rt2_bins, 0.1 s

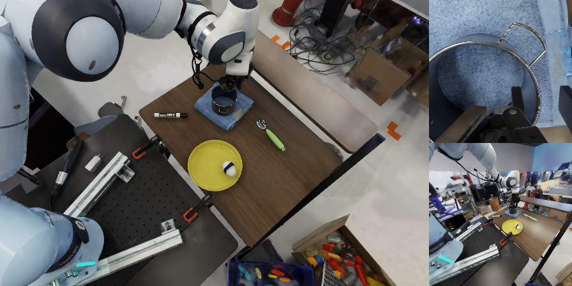R 667 119 56, 1 0 -100, 100 -2 1, 33. Camera 245 -275 821, 27 33 -91, 77 -64 0

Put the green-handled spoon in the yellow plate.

0 129 117 139 128 126 126 121
